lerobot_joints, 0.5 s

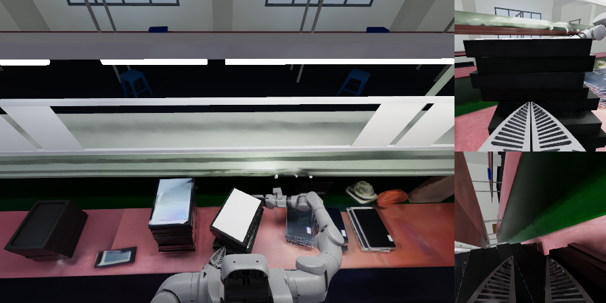R joints -14 -48 -43 -54 109 -72 24, 529 -114 219, 24 90 -37, -18 -34 -92, 49. L joints 118 34 17 -121 2 -27 11, 234 61 209, 86 -45 -24, -46 -89 -1, 0. Camera -83 55 1399, 66 -2 -75, -2 -100 1
{"right_j1.pos": -14.3, "right_j2.pos": -48.4, "right_j3.pos": -43.1, "right_j4.pos": -54.3, "right_j5.pos": 108.8, "right_j6.pos": -71.6, "right_j7.pos": 24.1, "right_grip.pos": 41, "left_j1.pos": 117.6, "left_j2.pos": 33.8, "left_j3.pos": 16.8, "left_j4.pos": -120.8, "left_j5.pos": 2.1, "left_j6.pos": -27.2, "left_j7.pos": 10.9, "left_grip.pos": 0}

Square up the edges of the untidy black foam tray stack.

{"right_j1.pos": -5.9, "right_j2.pos": -40.3, "right_j3.pos": -56.2, "right_j4.pos": -37.4, "right_j5.pos": 96.1, "right_j6.pos": -68.5, "right_j7.pos": 36.2, "right_grip.pos": 41, "left_j1.pos": 115.9, "left_j2.pos": 32.1, "left_j3.pos": 19.0, "left_j4.pos": -115.7, "left_j5.pos": 1.7, "left_j6.pos": -20.7, "left_j7.pos": 10.5, "left_grip.pos": 0}
